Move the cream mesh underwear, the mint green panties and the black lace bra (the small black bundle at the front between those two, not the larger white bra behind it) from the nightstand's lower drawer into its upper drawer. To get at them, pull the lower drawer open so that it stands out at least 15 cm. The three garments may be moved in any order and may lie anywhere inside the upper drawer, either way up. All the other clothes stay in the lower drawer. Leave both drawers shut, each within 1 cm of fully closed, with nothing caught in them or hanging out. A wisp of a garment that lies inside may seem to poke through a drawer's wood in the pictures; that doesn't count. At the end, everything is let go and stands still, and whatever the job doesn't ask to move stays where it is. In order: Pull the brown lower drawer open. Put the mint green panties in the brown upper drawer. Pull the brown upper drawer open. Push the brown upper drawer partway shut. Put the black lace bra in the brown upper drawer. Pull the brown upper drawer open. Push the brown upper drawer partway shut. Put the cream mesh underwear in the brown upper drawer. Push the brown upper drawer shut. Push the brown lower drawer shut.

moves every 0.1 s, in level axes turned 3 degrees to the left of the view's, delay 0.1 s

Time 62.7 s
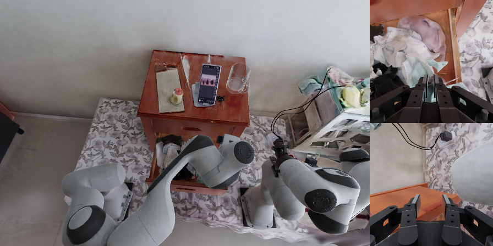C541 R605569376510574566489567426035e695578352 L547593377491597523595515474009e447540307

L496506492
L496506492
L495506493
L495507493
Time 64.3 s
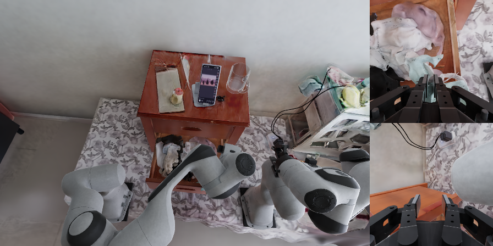C541 R605569376510574566489567426035e695578352 L548599370490597523595517474009e446543304

L497507495
L496507496
L496507496
L496506496
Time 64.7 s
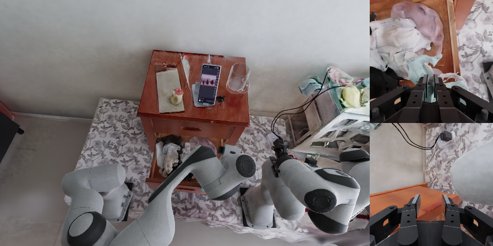C541 R605569376510574566489567426035e695578352 L548599369490597523595516474009e446544303

L496506497
L497504499
L498502501
L500500500
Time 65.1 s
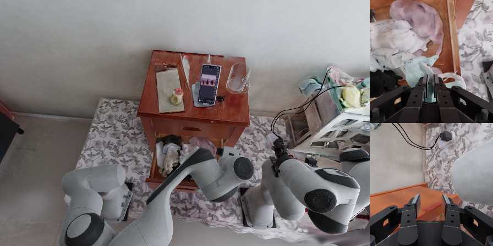C541 R605569376510574566489567426035e695578352 L547601368491597524595515475009e444544303

L500500500
hold
L501498499
L502498499
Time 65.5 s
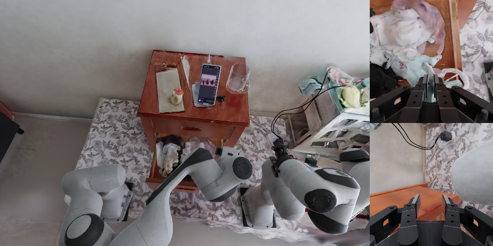C541 R605569376510574566489567426035e695578352 L546602369490597524596516475009e444544302

L502497499
L502497499
L502498502
L502499504
L502500505
L502501508
L503502511
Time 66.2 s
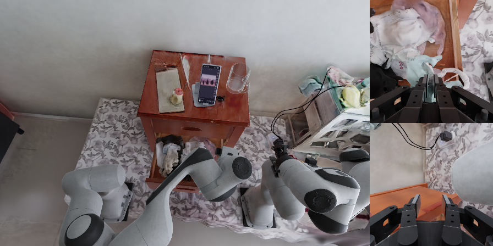C541 R605569376510574566489567426035e695578352 L546602369491597524596515475009e444544302

L503502511
L504502513
L504502515
L505502515
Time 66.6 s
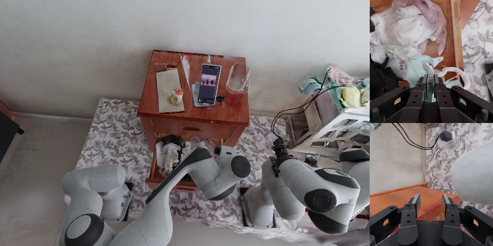C541 R605569376510574566489567426035e695578352 L546603370491597523596515476009e444544302

L506503515
L506503516
L506503516
L505503517
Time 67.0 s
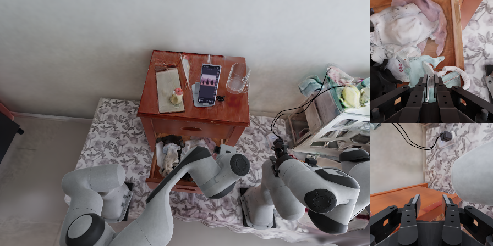C541 R605569376510574566489567426035e695578352 L546604372491597523596515477009e445544302

L505503518
L505502517
L505503518
L504504519
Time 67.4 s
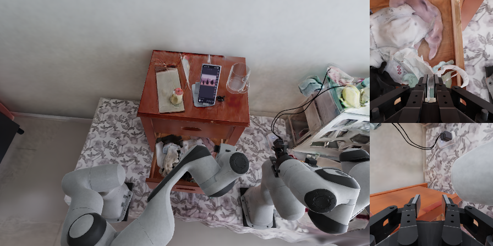C541 R605569376510574566489567426035e695578352 L546606373491597523596514476009e446544303

L503504519
L503505520
L503506521
L503506520
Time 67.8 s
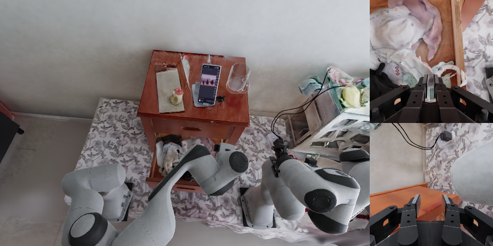C541 R605569376510574566489567426035e695578352 L547607374491597523596514476009e446545303

L503506520
L503505519501502501491
L504504517501503501491
L504504516501503501491
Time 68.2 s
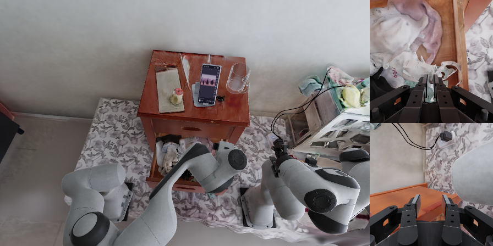C541 R605569376510574566489567426035e695578352 L546609377491597523596514477009e448545303

L504504516501503501491
L504504515501503501491
L504502513501503501491
L504500512501503501491
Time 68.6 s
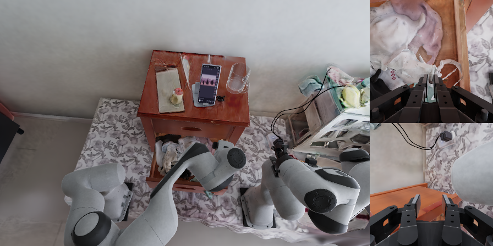C541 R605569376510574566489567426035e695578352 L546611379491597523596514477009e449545304

L505499511501503501491
L505499510501503501491
L504498509
L504498507
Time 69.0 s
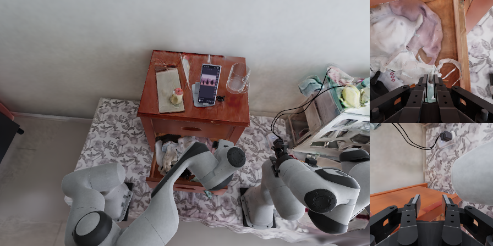C541 R605569376510574566489567426035e695578352 L547611380491597523596515476009e449545304

L503497504
L502497501
L501498499
hold
